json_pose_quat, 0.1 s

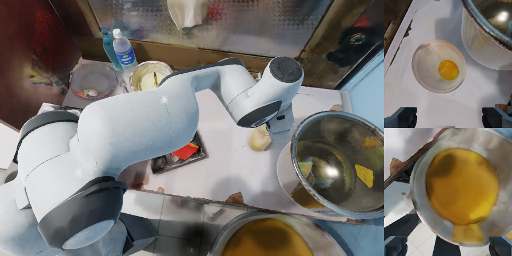R 330 -216 316, 0 -2 -100, 1 -100 2, 78. L 671 160 330, 20 -1 -98, -44 -90 -8, 64. Camera 274 45 966, 26 33 -91, 79 -62 0
{"right": {"position": [0.330, -0.216, 0.316], "rotation": [0.009, 1.000, 0.007, 0.000], "gripper": 0.078}, "left": {"position": [0.671, 0.160, 0.330], "rotation": [0.020, -0.969, 0.227, -0.099], "gripper": 0.064}}

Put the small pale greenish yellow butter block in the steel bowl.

{"left": {"position": [0.636, 0.203, 0.322], "rotation": [0.019, -0.967, 0.235, -0.099], "gripper": 0.065}}
